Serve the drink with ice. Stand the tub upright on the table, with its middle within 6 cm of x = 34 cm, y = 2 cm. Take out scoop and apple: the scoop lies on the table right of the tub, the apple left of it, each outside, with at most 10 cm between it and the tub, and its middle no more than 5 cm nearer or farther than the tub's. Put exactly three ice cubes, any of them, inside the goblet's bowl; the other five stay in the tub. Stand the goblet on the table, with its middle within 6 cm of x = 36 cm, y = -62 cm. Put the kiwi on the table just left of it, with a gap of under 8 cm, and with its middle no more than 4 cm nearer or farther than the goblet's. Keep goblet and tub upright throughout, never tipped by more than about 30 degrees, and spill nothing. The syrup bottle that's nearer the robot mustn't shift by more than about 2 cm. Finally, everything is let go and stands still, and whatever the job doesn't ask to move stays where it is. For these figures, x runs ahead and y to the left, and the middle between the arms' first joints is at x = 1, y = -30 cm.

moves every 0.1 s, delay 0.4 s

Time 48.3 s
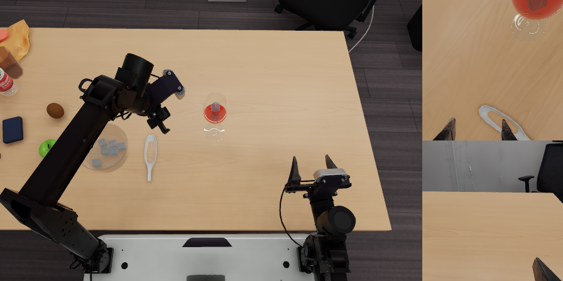C566 R574687319493503600600503507088 L467675349528589535554516417035

L439528483493514499500
L439530482492514499500
L444528482492513499500
L449525483493512498500
L465518488495510498500
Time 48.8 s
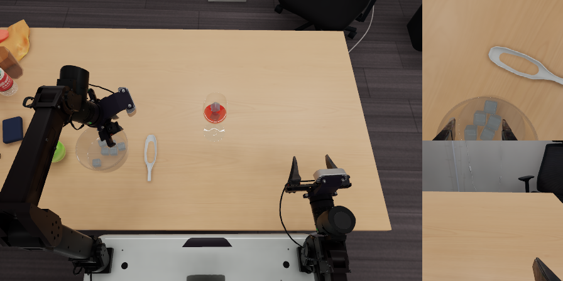C566 R574687319493503600600503507088 L435686343531592524541509409035

L477512491496508498500
L492506494497505498500
L499504495497503498500
L503502497498502498500
L503502497497501498500
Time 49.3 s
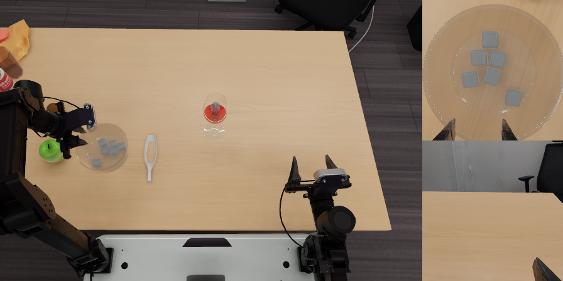C566 R574687319493503600600503507088 L410697337533594511528502404035

L503502497497500498500
L503503497497500498500
L503502497
L502501499
L502501499
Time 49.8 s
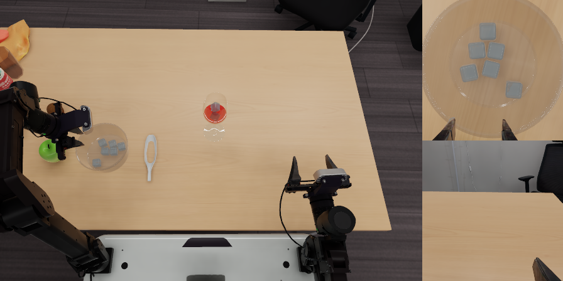C566 R574687319493503600600503507088 L408697337533594510525501403035

hold
hold
hold
hold
L507505501501500501500
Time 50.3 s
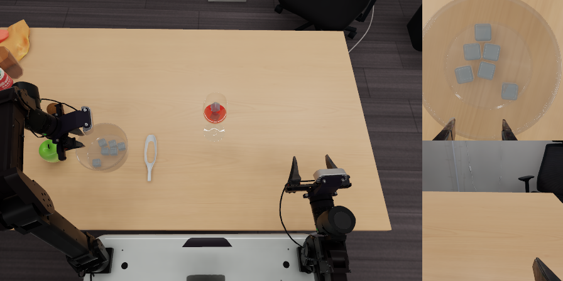C566 R574687319493503600600503507088 L409698336534594508525499403035

L513509503501499503500
L527517507503497509500
L534524509504495513500
L534526511504494514500
L527525513505493513500
L516522512505494509500
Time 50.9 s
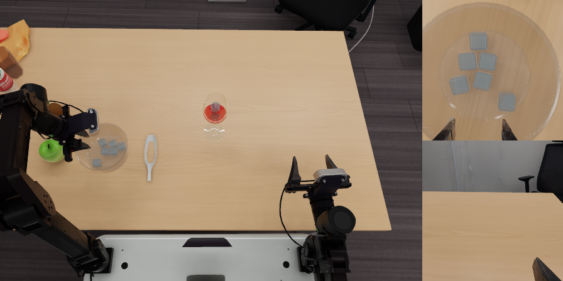C566 R574687319493503600600503507088 L413701336533594507524499403035

L509520510504496506500
L502520510503497504500
L501522509502498503500
L500521508502498502500
L500518507
